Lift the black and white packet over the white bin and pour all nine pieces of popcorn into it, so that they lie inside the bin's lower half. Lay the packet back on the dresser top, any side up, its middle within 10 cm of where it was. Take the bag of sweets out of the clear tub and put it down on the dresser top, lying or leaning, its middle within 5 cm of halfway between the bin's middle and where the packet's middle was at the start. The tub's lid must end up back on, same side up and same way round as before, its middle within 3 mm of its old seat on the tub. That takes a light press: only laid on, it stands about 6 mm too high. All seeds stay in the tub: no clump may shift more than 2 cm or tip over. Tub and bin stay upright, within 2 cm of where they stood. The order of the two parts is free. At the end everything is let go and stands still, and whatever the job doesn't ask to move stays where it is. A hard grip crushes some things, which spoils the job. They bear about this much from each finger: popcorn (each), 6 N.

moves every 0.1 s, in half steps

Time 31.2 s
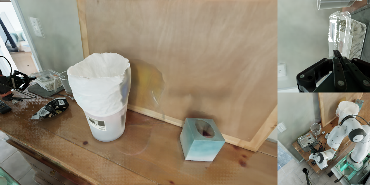C534 R345606438555515582493599486002e365498338

R502394492518500486498
R523398479518500488498
R545412465516498488498
R579442448512498492498
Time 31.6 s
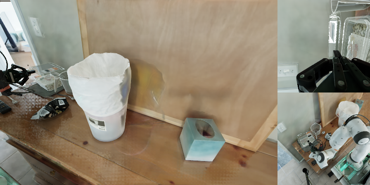C534 R349595437557507582498600493002e362494330

R606464439508498496498
R620476433508498500498
R622478433510496500498
R616476437510492500498
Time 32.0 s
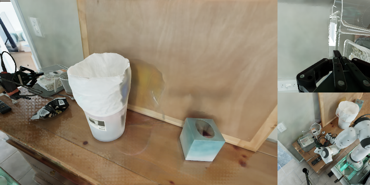C534 R367594429559507581498600493002e359490317

R610478439510492500498
R589484448508492500498
R567488458508492500498
R537500473508492500498
